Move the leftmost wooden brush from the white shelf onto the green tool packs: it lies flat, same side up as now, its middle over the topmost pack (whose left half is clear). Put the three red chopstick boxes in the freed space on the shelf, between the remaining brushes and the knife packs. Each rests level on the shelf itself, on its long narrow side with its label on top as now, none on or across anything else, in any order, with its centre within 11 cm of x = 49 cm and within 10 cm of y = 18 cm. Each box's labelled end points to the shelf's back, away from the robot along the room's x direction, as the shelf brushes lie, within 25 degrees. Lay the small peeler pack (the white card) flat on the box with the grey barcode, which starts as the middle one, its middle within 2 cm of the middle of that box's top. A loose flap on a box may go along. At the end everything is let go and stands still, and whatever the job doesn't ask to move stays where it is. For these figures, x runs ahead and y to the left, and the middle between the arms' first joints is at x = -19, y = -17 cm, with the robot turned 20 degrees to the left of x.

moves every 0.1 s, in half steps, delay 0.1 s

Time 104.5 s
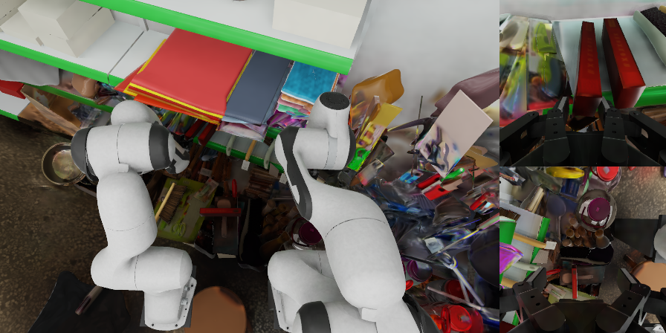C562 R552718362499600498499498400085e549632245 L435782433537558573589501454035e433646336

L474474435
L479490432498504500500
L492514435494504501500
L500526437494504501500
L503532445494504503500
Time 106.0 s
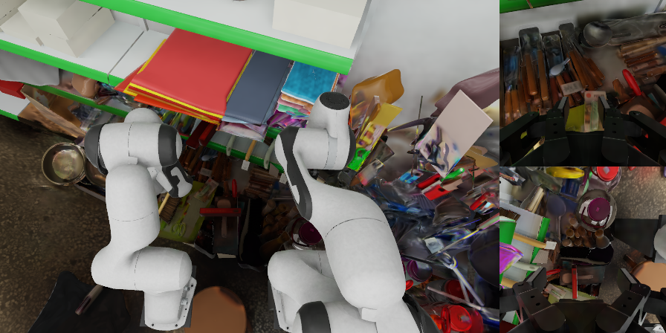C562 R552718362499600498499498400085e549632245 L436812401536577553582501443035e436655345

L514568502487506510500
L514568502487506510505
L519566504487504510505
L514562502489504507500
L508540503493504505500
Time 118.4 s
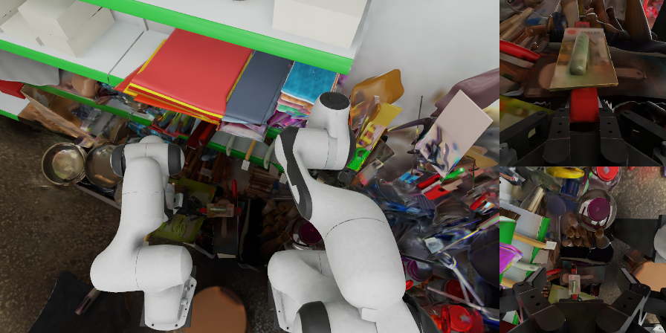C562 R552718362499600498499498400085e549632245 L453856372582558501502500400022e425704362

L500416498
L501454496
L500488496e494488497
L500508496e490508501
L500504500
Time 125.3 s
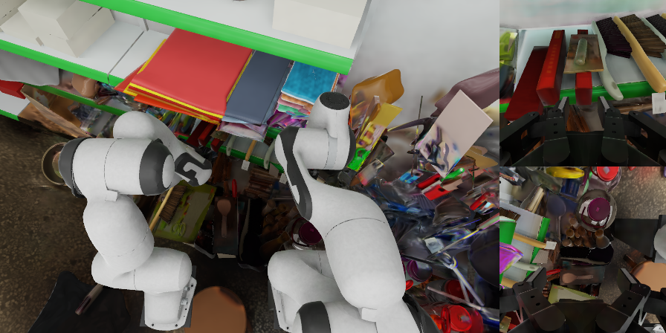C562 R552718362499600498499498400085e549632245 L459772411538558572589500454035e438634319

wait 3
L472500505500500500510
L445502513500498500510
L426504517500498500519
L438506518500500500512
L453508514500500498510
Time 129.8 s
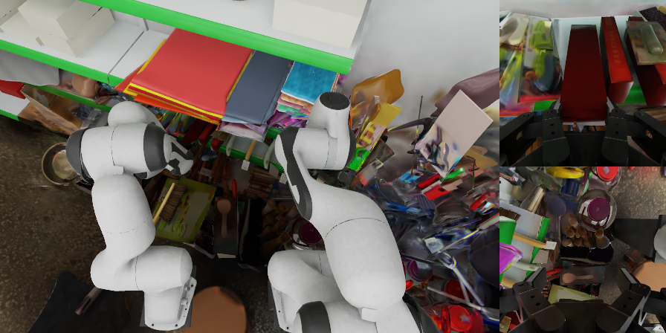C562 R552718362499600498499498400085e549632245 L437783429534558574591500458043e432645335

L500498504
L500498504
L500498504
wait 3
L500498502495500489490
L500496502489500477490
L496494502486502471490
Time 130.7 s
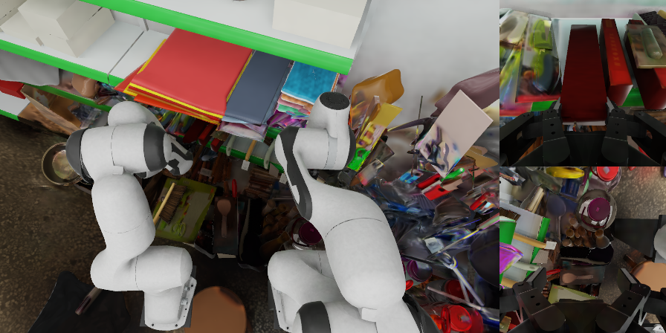C562 R552718362499600498499498400085e549632245 L438782430537557573591494459043e431645335

L494496501486502467490
L500496500484502468490
L500496502484502468490
L502494502484502468490
L502496502486502466490
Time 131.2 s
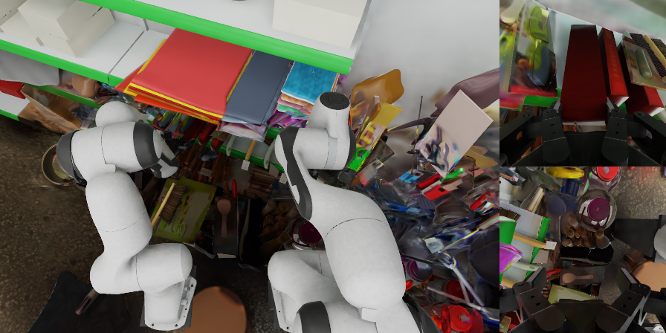C562 R552718362499600498499498400085e549632245 L438781430554553565584461462043e425647336

L500500500486502467490
L502500504486502467490
L504498503484502468490
L502498504484502468490
L500500502484502468490
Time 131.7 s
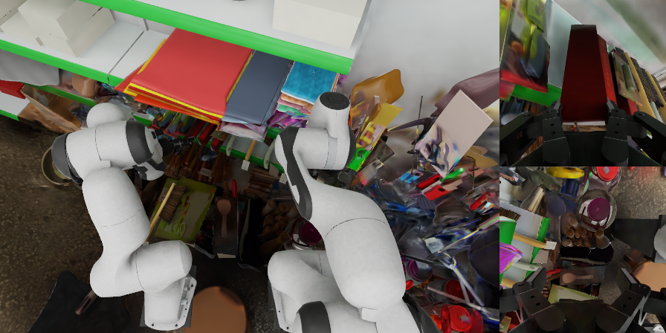C562 R552718362499600498499498400085e549632245 L439780431570543558567432469043e419652340

L502500502486502467490
L504500503486500467490
L504500503486500467490
L502500504486502467490
L502500504486502467490
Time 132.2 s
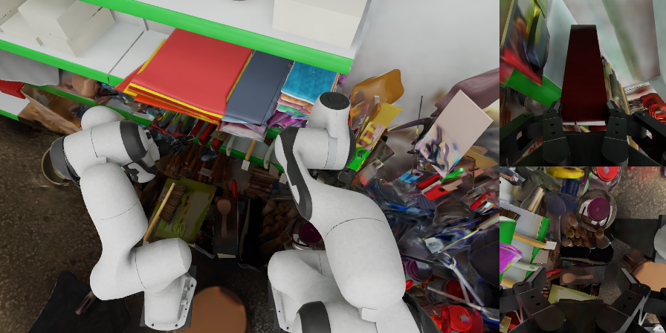C562 R552718362499600498499498400085e549632245 L440780431580527553542411481043e412659344

L502500504486500467490
L504500503486500467490
L504502503486502467490
L503504508486502467490
L505506509489502473490
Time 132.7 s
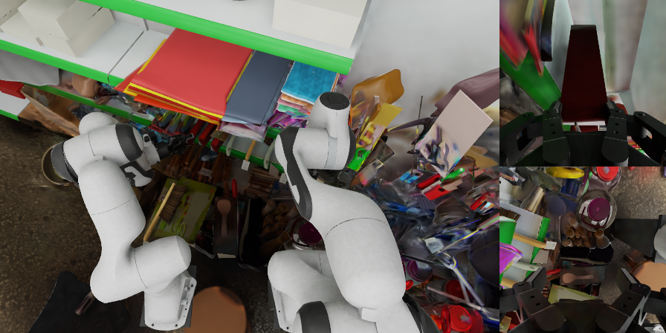C562 R552718362499600498499498400085e549632245 L441781432586511551516402493043e406668348

L507510511492500481490
L507510511497500490490
L505508511
L503506510500500498490
L505508509
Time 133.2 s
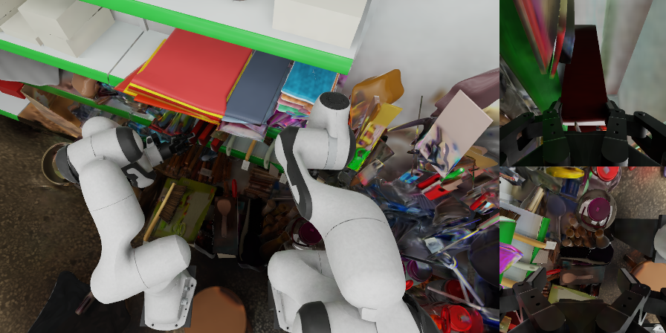C562 R552718362499600498499498400085e549632245 L442784435587501550501400500043e403677350

L505506507
L502506504
L498506502
L498504500500500498529
L498502500500500498529
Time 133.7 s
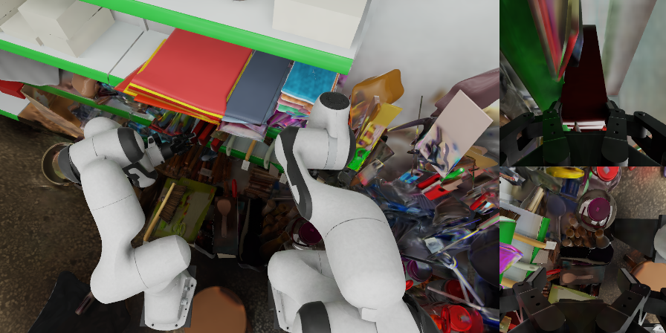C562 R552718362499600498499498400085e549632245 L443786436587500550500400500043e404678351

L500500500500500500529
L500500500500500500521
L500500500500500500513
hold
hold
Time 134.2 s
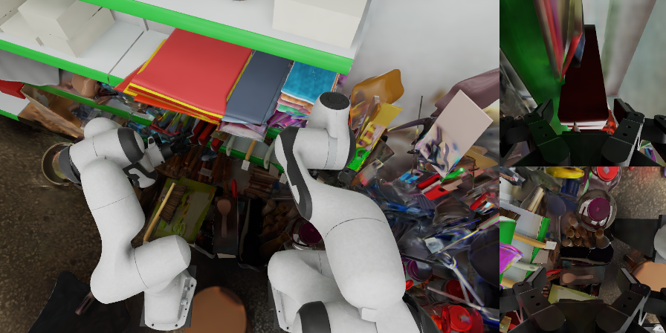C562 R552718362499600498499498400085e549632245 L443786436587500550500400500072e403679351

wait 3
L489500477
L478500454
L470496439
L475494449
L485494462
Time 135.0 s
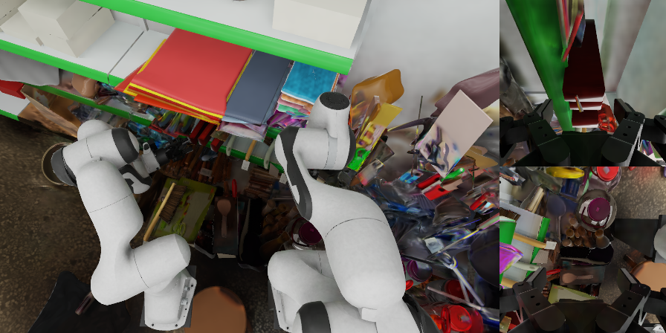C562 R552718362499600498499498400085e549632245 L438786427587500550500400500072e401677349

L490496471
L491498473
L489498477
L494498483
L494496487
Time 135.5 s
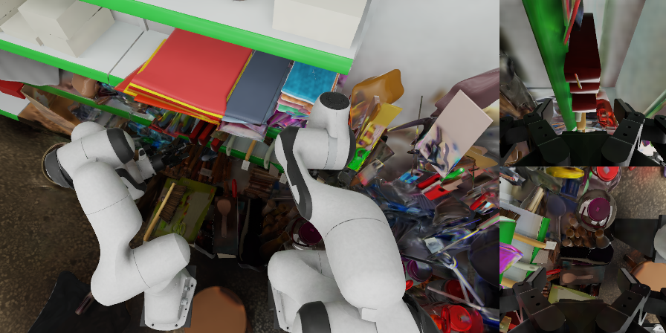C562 R552718362499600498499498400085e549632245 L435785420587500550500400500072e399674347

L494496487
L494496485
L494498485
L497498488
L497498494
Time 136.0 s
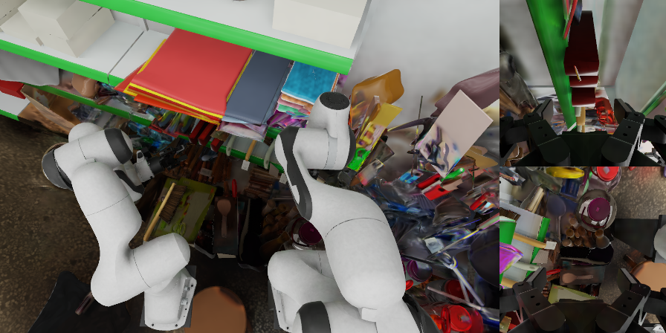C562 R552718362499600498499498400085e549632245 L434785417587500550500400500072e398674346

hold
hold
hold
hold
hold
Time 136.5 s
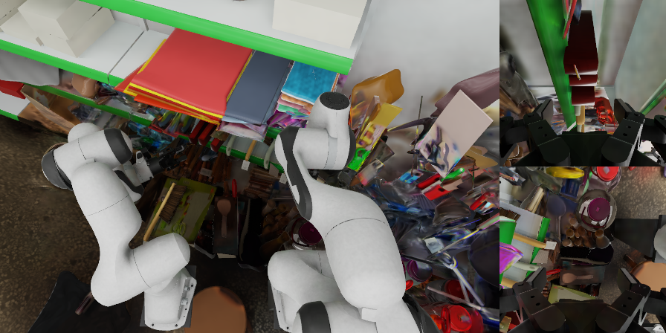C562 R552718362499600498499498400085e549632245 L434785417587500550500400500072e398673346

hold
hold
hold
hold
hold
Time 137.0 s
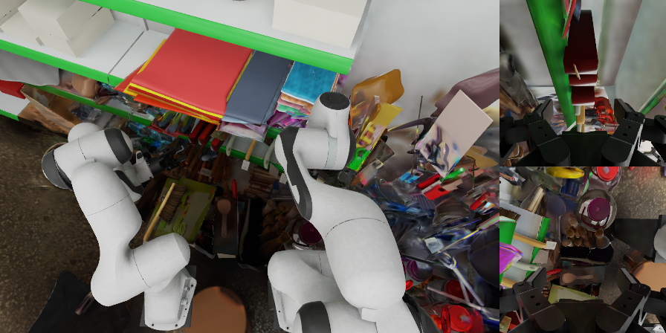C562 R552718362499600498499498400085e549632245 L434785416587500550500400500072e398673346

hold
hold
hold
hold
hold
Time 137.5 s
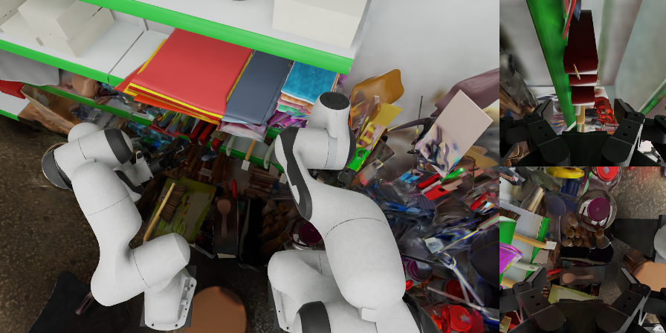C562 R552718362499600498499498400085e549632245 L434785416587500550500400500072e398673346

done
